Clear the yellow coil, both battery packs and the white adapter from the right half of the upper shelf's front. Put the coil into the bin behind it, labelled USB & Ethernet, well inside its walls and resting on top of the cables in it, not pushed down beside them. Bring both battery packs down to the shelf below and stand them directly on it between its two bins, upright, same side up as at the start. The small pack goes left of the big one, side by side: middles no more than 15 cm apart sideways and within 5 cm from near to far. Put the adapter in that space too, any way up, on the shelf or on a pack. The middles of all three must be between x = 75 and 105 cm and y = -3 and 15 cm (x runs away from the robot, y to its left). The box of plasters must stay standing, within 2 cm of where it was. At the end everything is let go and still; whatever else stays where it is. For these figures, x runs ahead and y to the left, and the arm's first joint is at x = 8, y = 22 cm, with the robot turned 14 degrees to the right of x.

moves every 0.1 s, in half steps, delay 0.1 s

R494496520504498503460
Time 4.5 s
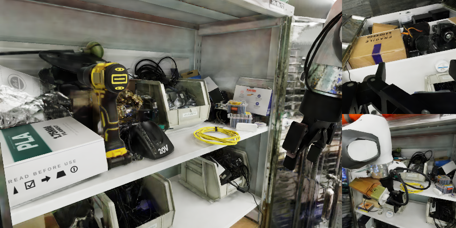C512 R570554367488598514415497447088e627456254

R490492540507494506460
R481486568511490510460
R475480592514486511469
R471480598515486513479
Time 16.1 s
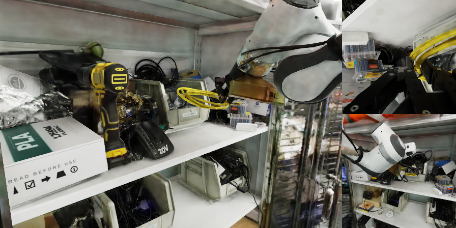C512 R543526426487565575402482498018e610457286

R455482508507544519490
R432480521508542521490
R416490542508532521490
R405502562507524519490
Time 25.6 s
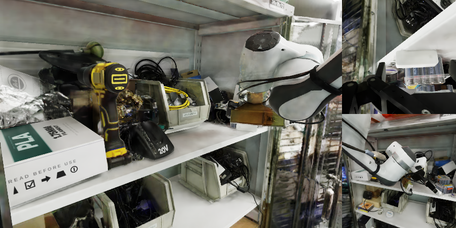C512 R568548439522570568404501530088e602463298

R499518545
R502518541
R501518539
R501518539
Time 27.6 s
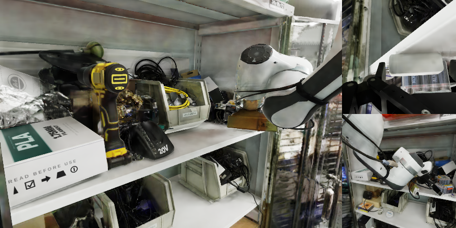C512 R568552448522569569404500530088e599467305

R502500495
R502500495
R502500495
R502498495
R502498495500500500460
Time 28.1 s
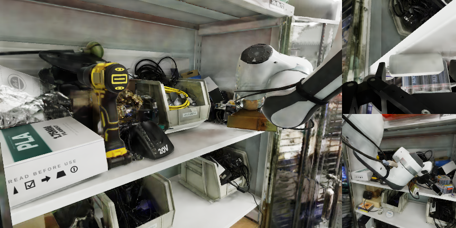C512 R568552448522569569405500530088e599467305

R502498495500500500460
R502498495500500500460
R502498495500500500460
R502498495500500500460
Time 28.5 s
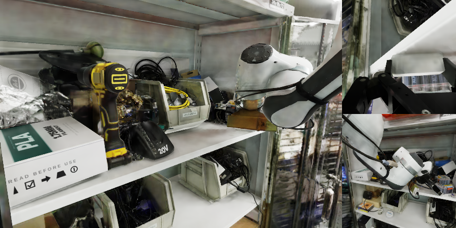C512 R568552448521569569405500530070e599467305

R502498495500500500460
R503490492500500500460
R504484489
R506470475
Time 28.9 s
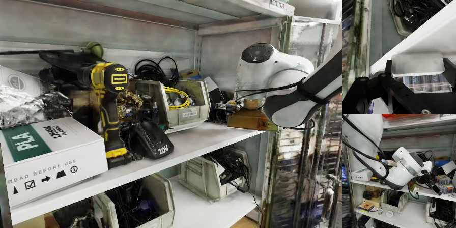C512 R569551447521569569405500530070e600466304

R508458461
R507464463
R508476470
R507488481497500495490
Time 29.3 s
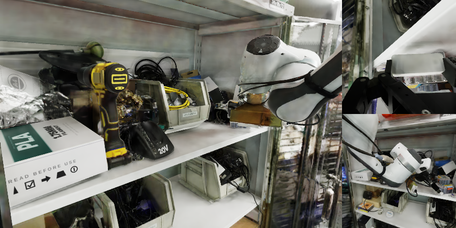C512 R569546443520569569405497530070e602464301

R506498489497500493490
R505502496497500493490
R504502498497500495490
hold
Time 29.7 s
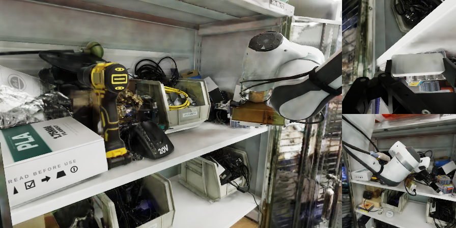C512 R570546442521570569405499530070e603463299

hold
hold
hold
hold
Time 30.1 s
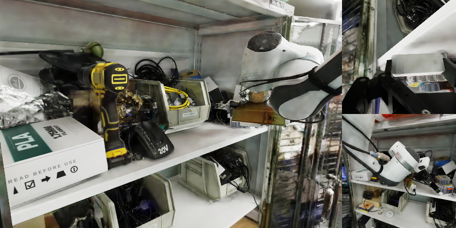C512 R570546442521570568405500530070e603463299

R499498503
R500496487497490499490
R502494471496482500490
R503492445492468502490
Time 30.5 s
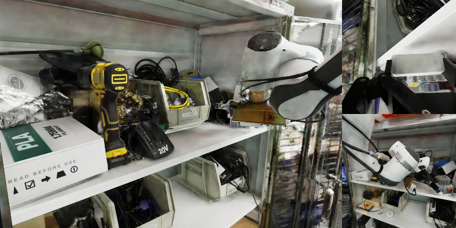C512 R570546441521570568404502527070e604462298

R504492423489456505490
R507498411486448507490
R508502404486446507490
R499524403486448507490
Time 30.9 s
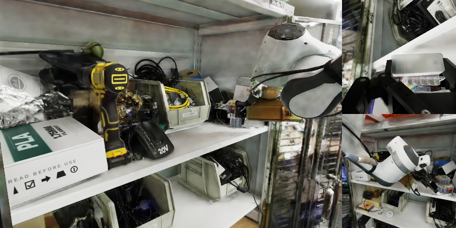C512 R570545432506576565400503506070e609459292

R488542404486452504490
R484544424491462504490
R479558441495470503490
R472566454496474502490
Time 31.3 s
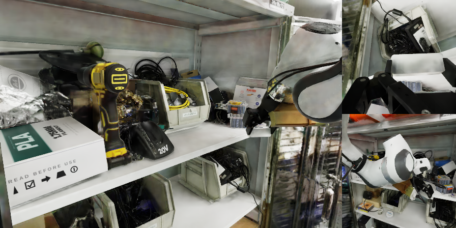C512 R569552420493581558401502485070e613457286

R468578460494476501490
R472560473496482502490
R470564483496482502490
R468570489498482501490
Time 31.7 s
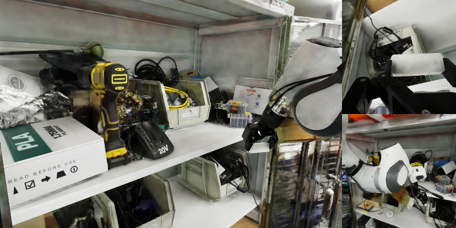C512 R565562413487584552403501475070e611457287

R465582488496480502490
R473568495501486502490
R473572499503488501490
R474576506505490502490
